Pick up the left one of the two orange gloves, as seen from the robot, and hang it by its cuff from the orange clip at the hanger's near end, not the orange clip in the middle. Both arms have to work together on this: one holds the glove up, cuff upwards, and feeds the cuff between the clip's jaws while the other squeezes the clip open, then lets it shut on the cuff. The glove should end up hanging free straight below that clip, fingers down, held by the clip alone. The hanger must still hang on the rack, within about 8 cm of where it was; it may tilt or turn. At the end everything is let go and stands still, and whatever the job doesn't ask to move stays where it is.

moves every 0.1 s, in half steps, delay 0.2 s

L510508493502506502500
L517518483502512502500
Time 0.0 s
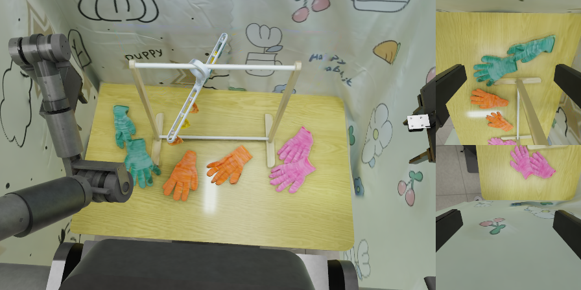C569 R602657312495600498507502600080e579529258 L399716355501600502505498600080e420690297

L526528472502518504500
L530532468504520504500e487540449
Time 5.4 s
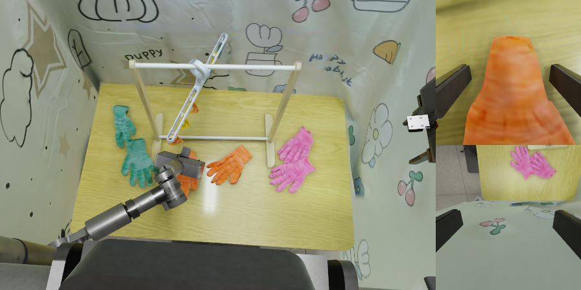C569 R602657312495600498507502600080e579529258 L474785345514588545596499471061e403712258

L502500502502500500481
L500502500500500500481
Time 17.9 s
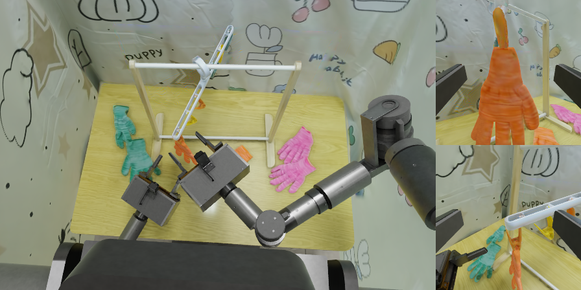C569 R478692324435517574575500566079e593662310 L467726322552467579584499445080e399705202

hold
hold
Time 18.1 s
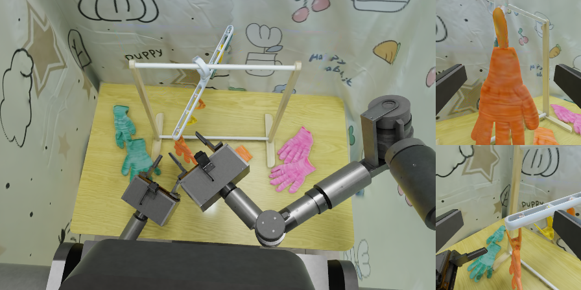C569 R478692324435517574575500566079e593662310 L467726322552467579584499445080e399705202

hold
hold
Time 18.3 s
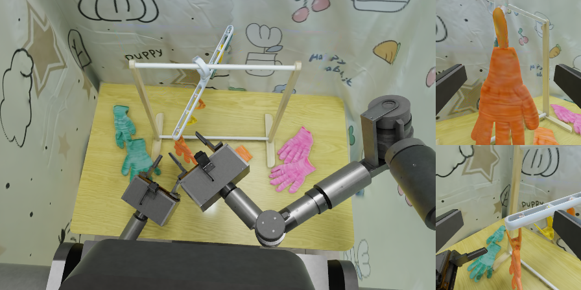C569 R478692324435517574575500566079e593662310 L467726322552467579584499445080e399705202

hold
hold
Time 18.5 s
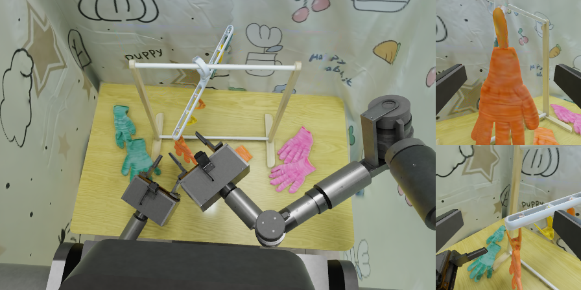C569 R478692324435517574575500566079e593662310 L467726322552467579584499445080e399705202

done
